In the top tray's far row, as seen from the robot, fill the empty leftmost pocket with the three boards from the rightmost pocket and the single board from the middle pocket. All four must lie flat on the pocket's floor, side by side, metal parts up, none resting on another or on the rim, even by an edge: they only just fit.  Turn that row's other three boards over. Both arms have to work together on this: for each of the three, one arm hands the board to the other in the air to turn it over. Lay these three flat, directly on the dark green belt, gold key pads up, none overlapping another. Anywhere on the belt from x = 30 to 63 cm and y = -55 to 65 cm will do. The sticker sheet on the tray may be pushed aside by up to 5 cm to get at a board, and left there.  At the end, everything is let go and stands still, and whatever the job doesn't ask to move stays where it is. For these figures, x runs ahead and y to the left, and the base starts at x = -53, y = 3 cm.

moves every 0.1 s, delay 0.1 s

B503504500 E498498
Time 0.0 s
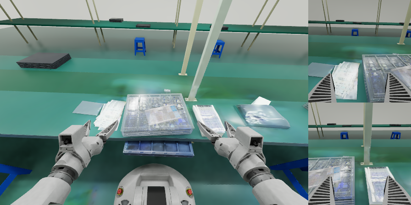C544 R571604325500535594600501500119e550555163 L442605325501535594600497500119e440554163 E500544

B507508500
B510512500
B513515500
B514517500
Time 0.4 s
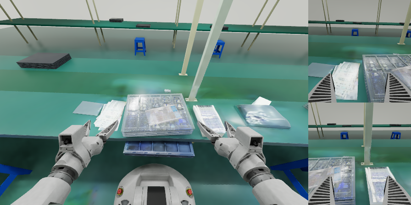C544 R572606328498535594600501502119e554557166 L443607325499535594600497502119e444555163 E500544

B515517500
B515517500
B515518500
B515518500
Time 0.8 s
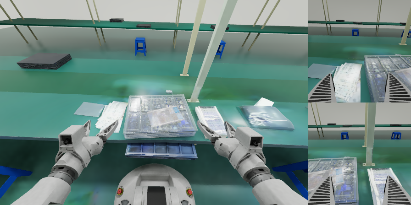C545 R567604327499535594600501501119e547555165 L438605326500535594600497501119e437554163 E500544

B515518500
B515518500
B515518500
B515518500
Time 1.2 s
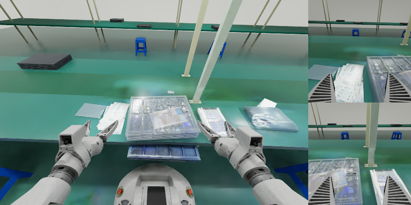C544 R571602327499535594600501501119e552553165 L442603326500535594600497501119e442551163 E500544

B515518500
B515518500
B515517500
B515517500
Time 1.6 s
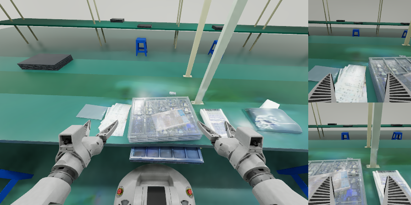C544 R569604328499535594600501501119e550555166 L440605327500535594600497501119e441554164 E500544

B515517500
B515518500
B515518500
B516518500
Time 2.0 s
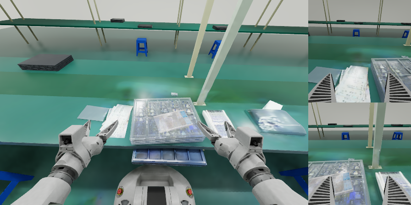C545 R567608322500535594600501500119e546559160 L438609322501535594600497500119e436557159 E500544

B516518500
B516518500
B515518500
B515518500
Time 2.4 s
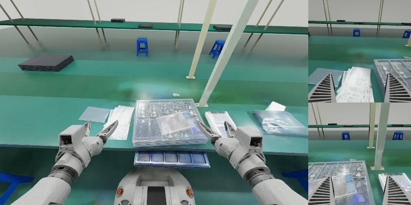C545 R571606326499535594600501501119e552557164 L442608325500535594600497501119e442556162 E500544

B515518500
B515518500
B515517500
B515517500
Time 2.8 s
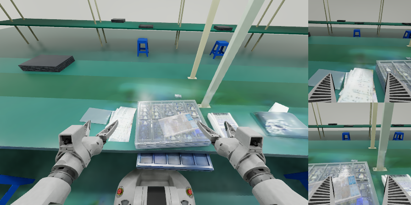C544 R571606327500535594600501500119e550557165 L442607327501535594600497500119e440555164 E500544

B515517500
B515518500
B515518500
B515518500
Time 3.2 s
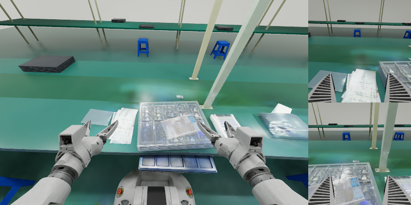C544 R569604326500535594600501500119e549555164 L440605326501535594600497501119e439553163 E500544

B515518500
B515518500
B515518500
B516518500
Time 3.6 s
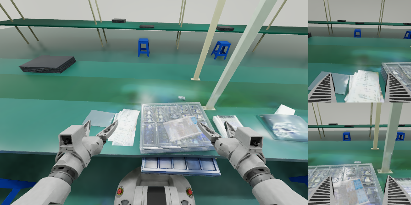C544 R570604328499535594600501501119e550555166 L441605327500535594600497501119e440553164 E500544

B516518500
B516518500
B515517500
B515517500
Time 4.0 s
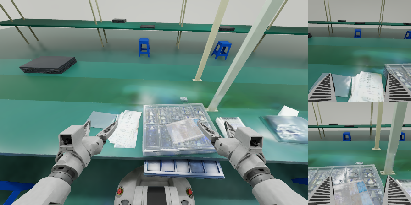C544 R571608323498535594600501501119e552559160 L442609321499535594600497502119e442557158 E500544

B515517500
B515518500
B515518500
B515518500
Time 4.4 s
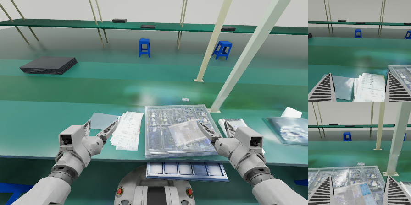C544 R571608326499535594600501500119e551559164 L442609325500535594600497501119e442557162 E500544

B515518500
B512514500
B509510500
B506506500
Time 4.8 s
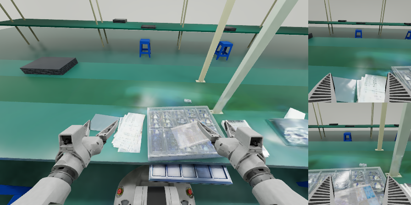C544 R570605325500535594600501500119e549556163 L441607325501535594600497500119e439555162 E500544

B504504500
hold
hold
hold
R500504510497493497468 L518497512503504503460
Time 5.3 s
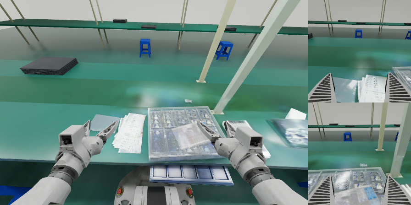C546 R573610322498535594600501502119e558565161 L444611319499535594600497502119e444561158 E500544

R501509520494486493468 L536495524505509507460
R499508530493482491485 L549492534508512509472
R498508534493480491500 L554491538508512510500
R498508537492478491500 L557490541508511510500
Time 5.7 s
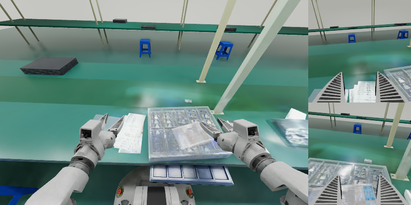C546 R574616332479548585595491528085e579583179 L465609332510527596599510487071e439576169 E500544

R500510537491477491500 L557489542508511510500
R501509536491478491500 L554489540507509509500
R503509534491479490500 L551490539507507509500
R504508530491480491500 L545490536506505508500
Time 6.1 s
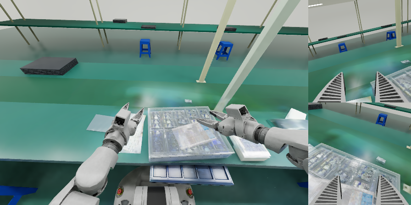C546 R574622343464561571583487554085e603592204 L485607345518522596595522477071e437592185 E500544

R505508528490481492500 L541491533505503507500
R505508523490484493500 L534492528505501506500
R507504522491485493500 L529493524504500505500
R505502518492487493500 L522495518505500505500
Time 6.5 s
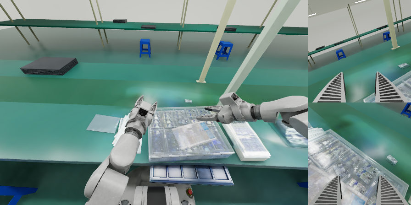C546 R574628351455576548565491576085e623582231 L501605357519518597591533476071e440603203 E500544

R506500517493488493500 L517496515506500505500
R504499513493489493500 L514497510507502506500
R506496512494490493500 L511497507508504507500
R506493512495490492500 L507499503511507509500
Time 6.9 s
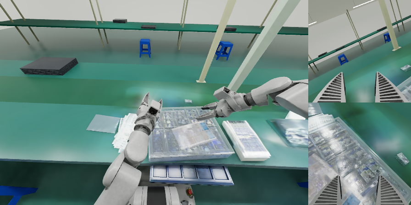C546 R575632352456585530551496586085e629571247 L506605360521510597587543476071e437604209 E500544

R506493512495490491500 L504500501513509511500
R507489514497489489500 L504501499515514513500
R506485517499489489500 L504501499518518515500
R503486516498488488500 L504501498521523518500
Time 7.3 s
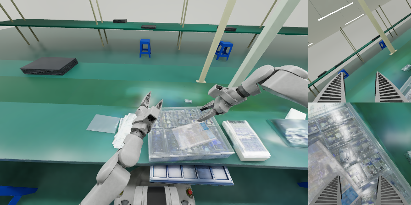C546 R577634352467593515536498593085e629564261 L507605360540494591571564472071e420599218 E500544

R501490514498486488500 L504502497522526520500
R499489516499485487500e494475538 L504501499524528523500
R499491515498484486500 L504500501525530524500
R502485521500484486500e495454540 L503497504526531525500
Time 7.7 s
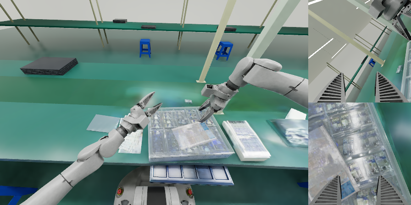C546 R577637351480598503519501598085e626558273 L509607359571487569541587474071e405590235 E500544

R503481526501483485500e491453540 L503495505526531525500
R502481526501483486500e488457537 L502492508524528522500
R500481527502484488500 L502489511522525520500
R498485520502491494500 L501488510513514511500
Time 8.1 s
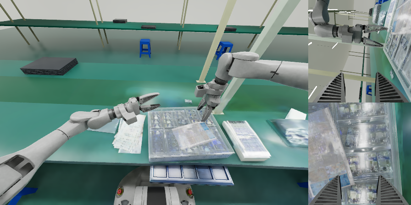C546 R579635356499600498498502600085e623546284 L511610359595500531502600495071e400579261 E500544

R497492510501497499500 L500485509505504502500
R499498502 L501497500
R499500498 L501501497
R498500498 L501501498
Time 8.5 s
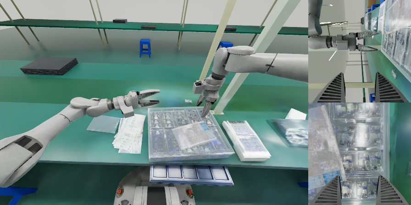C546 R578633359500600499496501600085e621542288 L511606361596500528500600500071e401575269 E500544

R498501498 L501501498
R499501498
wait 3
Re501485502
Re501470504
R500490511503500500500e499461506
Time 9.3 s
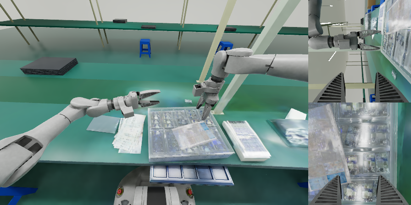C546 R578635356500600497495503600085e621538288 L511606361596500528500600500071e401575269 E500544

R500491510503500500500e497459506
R499491510503500500500e495457506
R499490511503501500500e493453507
R502491509503501500500e490450506
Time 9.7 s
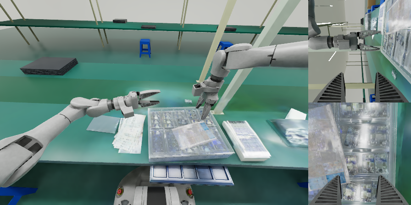C546 R577635357500600497494503600085e620526291 L511606361596500528500600500071e401575269 E500544

R506493507503502500500e489449505
R507495505502502500500e486450505
R508495505502502499500
R509494507502502499500
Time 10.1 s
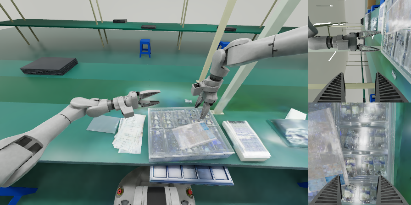C546 R576633359500600499493501600085e617515293 L511606361596500528500600500071e401575269 E500544

R509500500500503500500
R507503497
R505502499
R505502499
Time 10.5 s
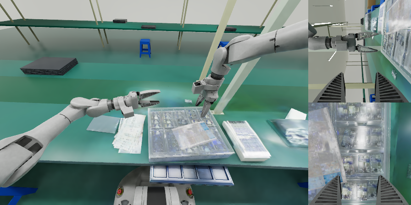C546 R577633359499600499494501600085e616512293 L511606361596500528500600500071e401575269 E500544

R503501498
R502501498
R501501499
hold
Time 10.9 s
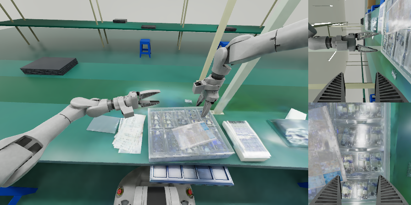C546 R578633359500600499495501600085e616511293 L511606361596500528500600500071e401575269 E500544

hold
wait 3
R496506496500498500460
R492512493500496500460
R490516489500494500460
